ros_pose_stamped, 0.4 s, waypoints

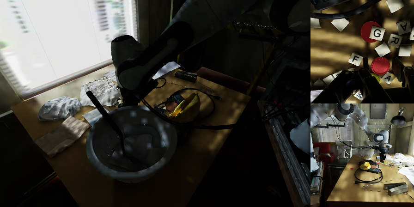R 710 -12 15, -2 -1 -100, 29 96 -1, 42. Camera 479 472 530, 18 -73 -65, -97 -25 1
pose: {position: {x: 0.7099, y: -0.0121, z: 0.0147}, orientation: {x: -0.146, y: -0.989, z: 0.005, w: 0.011}}
gripper: {position: 0.0421}

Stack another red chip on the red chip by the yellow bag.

pose: {position: {x: 0.7127, y: -0.0111, z: 0.0134}, orientation: {x: -0.148, y: -0.989, z: 0.001, w: 0.004}}
